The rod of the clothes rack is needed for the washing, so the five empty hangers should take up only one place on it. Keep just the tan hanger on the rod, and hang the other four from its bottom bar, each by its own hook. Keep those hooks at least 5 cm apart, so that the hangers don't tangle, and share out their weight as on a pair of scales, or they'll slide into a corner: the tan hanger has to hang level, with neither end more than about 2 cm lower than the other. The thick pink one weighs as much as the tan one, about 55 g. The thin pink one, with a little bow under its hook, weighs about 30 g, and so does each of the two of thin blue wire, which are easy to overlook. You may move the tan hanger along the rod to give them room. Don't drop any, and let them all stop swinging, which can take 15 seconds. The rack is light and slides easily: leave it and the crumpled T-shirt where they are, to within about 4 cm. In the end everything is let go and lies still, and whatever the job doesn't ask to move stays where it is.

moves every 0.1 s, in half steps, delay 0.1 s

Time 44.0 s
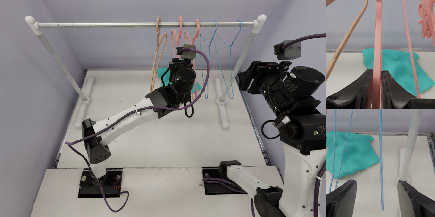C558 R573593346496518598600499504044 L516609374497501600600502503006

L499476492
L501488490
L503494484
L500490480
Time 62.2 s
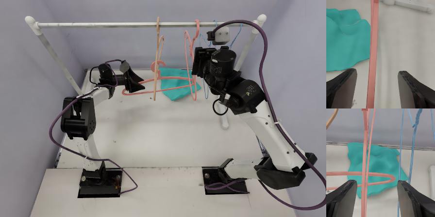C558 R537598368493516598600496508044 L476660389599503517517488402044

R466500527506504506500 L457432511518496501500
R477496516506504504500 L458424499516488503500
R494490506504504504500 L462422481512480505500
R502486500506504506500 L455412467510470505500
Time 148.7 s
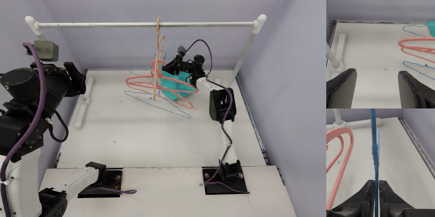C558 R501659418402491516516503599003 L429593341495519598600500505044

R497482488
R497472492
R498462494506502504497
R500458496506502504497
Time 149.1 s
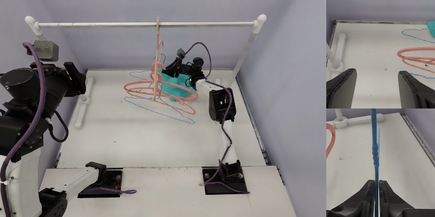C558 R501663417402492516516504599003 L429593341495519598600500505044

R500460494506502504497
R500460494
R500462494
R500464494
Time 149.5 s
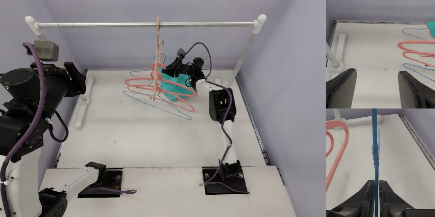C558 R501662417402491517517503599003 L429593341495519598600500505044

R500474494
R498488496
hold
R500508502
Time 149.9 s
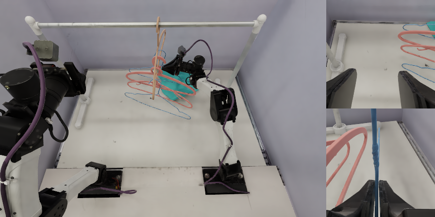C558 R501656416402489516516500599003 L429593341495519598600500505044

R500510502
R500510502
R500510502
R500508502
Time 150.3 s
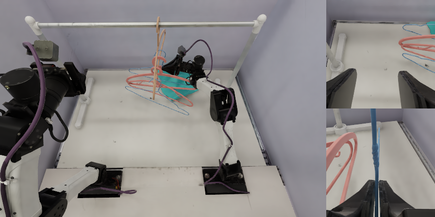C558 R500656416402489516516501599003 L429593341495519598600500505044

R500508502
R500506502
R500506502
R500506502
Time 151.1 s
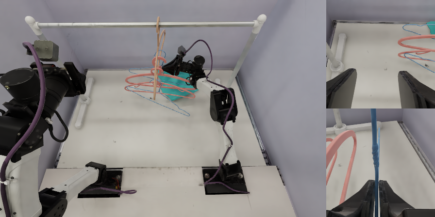C558 R500657416402489517517501599003 L429593341495519598600500505044

R500506502
R500506502
R500506502
R500506502
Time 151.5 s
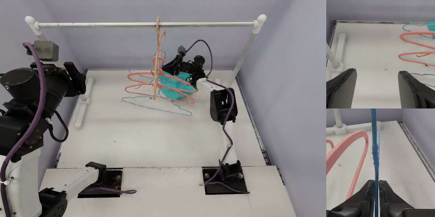C558 R500657416402489517517501599003 L429593341495519598600500505044

R500506502
R500506502
R500504502
R500504502
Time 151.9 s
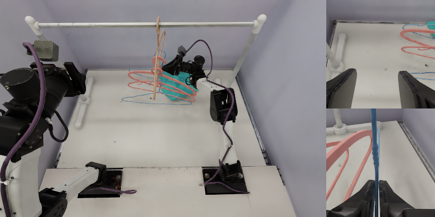C558 R500657416402489517517501599003 L429593341495519598600500505044

R500504502
R500504502
R500504502
hold
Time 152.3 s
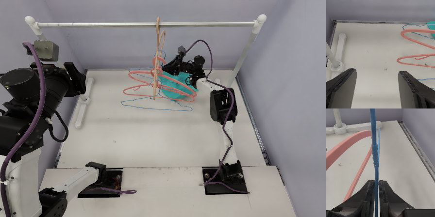C558 R500657416402490517517501599003 L429593341495519598600500505044

hold
hold
hold
hold
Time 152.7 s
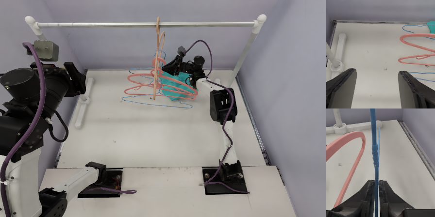C558 R500657416402490517517501599004 L429593341495519598600500505044

hold
hold
hold
hold
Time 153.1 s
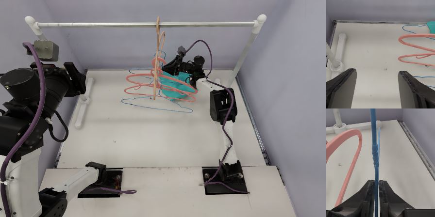C558 R500657416402490517517501599004 L429593341495519598600500505044

hold
hold
hold
hold
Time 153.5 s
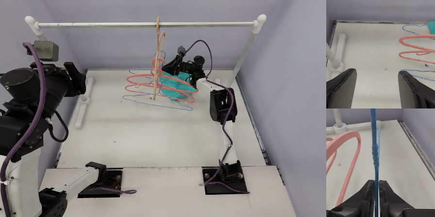C558 R500657416402490517517502599004 L429593341495519598600500505044

hold
hold
hold
hold
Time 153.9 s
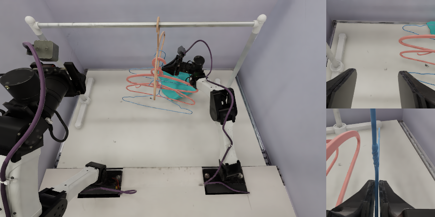C558 R500657416402490517517502599004 L429593341495519598600500505044

hold
hold
hold
hold
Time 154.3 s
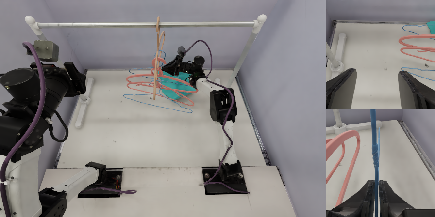C558 R500657416402490517517502599004 L429593341495519598600500505044

hold
hold
hold
hold
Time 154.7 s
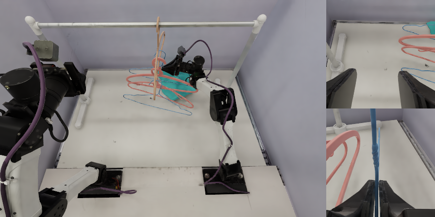C558 R500657416402490517517502599004 L429593341495519598600500505044

hold
hold
hold
hold
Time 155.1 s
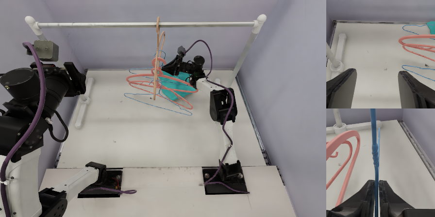C558 R500657416402490517517502599004 L429593341495519598600500505044

hold
hold
hold
hold
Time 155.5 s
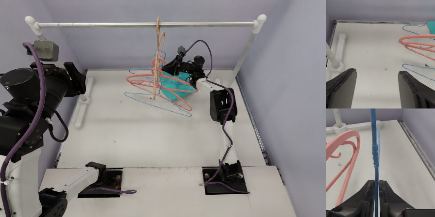C558 R500657416402490517517502599004 L429593341495519598600500505044

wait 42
R500498498500500500514
R500498498500500500514
R502498496498500498525
R502496494498500498514
R503486492498500498509
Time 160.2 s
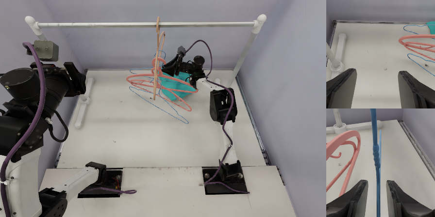C558 R500658416402490517517502599024 L429593341495519598600500505044

R505474488
R511454487
R517434483502498500500
R531422482
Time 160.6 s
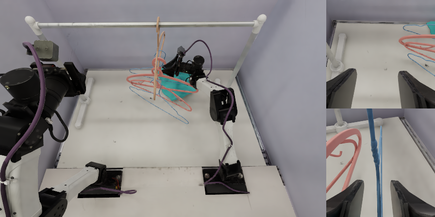C558 R500658416402491517517505598029 L429593341495519598600500505044

R545414482508498501500
R565420479506504500515
R576430472504508496515
R579438456500514494510
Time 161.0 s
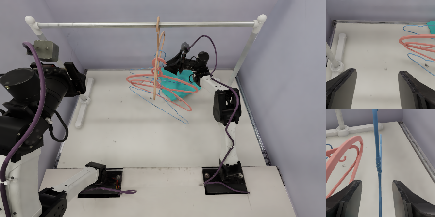C558 R506650415402491518517503598038 L429593341495519598600500505044

R576438444499516492500
R570444442501518492500
R557448437501522490500
R549458432499526488500
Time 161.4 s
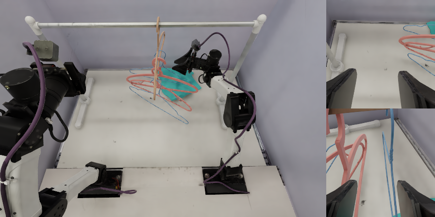C558 R517641407403494525524504597044 L429593341495519598600500505044

R541468429497526488500
R534468423495528488500
R528470424495530488500
R524476424493530487500
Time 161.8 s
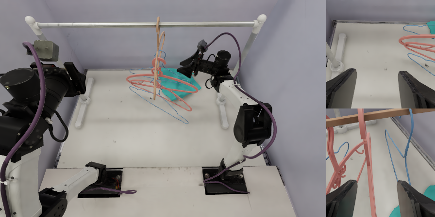C558 R522634395406499535535504594044 L429593341495519598600500505044

R520476422493530487500
R514478421493530487500
R510484421491528485500
R511476411489532483500
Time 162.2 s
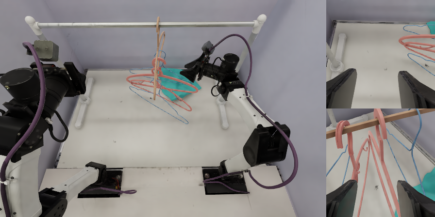C558 R525626383412504547547503588044 L429593341495519598600500505044

R516470402486538481500
R520466392484542481500
R523460388486544481500
R522450392488544481500
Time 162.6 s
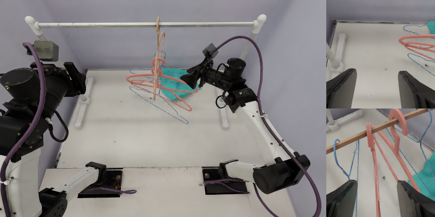C558 R524616366420510559560503580044 L429593341495519598600500505044

R520442396491542483500
R513450411491534487500
R510462427491528491500
R515490463491524493500
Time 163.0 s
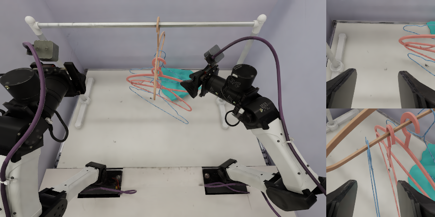C558 R522603347428514568568499573044 L429593341495519598600500505044

R515508491492520495500
R519514507494516496500
R513508509496510498500
R509500507500506502500
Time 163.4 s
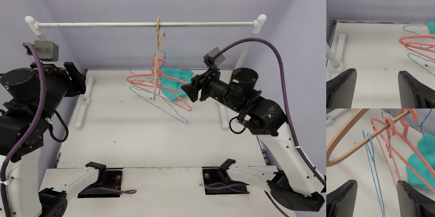C558 R523603343433519572573499568044 L429593341495519598600500505044

R504496504
R502494504
R500494502
R500494502
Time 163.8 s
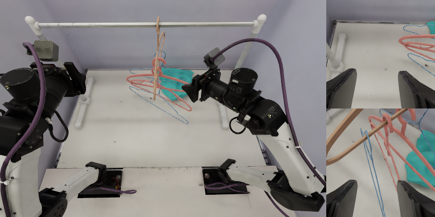C558 R524604344435520573574500567044 L429593341495519598600500505044

R500494502
R498496502
hold
hold
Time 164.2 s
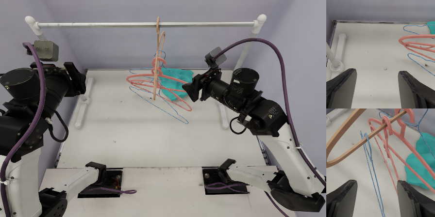C558 R524602343435518573575500567044 L429593341495519598600500505044

R498506502
R500504500
hold
hold
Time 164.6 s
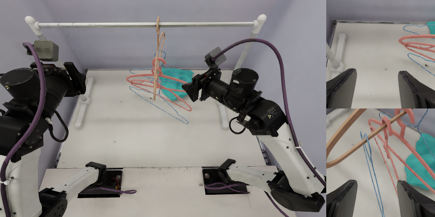C558 R524603344435518573575500567044 L429593341495519598600500505044

hold
hold
hold
hold
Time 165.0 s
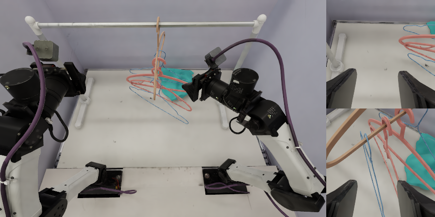C558 R524603344435518573575500566044 L429593341495519598600500505044

hold
hold
hold
hold
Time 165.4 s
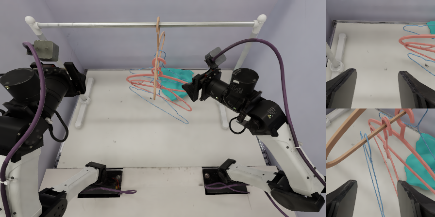C558 R524603344435518573575500566044 L429593341495519598600500505044

hold
hold
hold
hold
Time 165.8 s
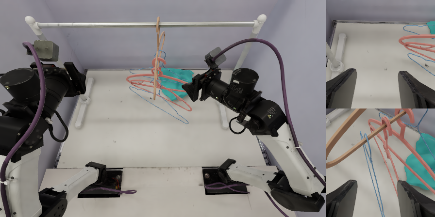C558 R524603344435518573575500566044 L429593341495519598600500505044

hold
hold
hold
hold
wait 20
done
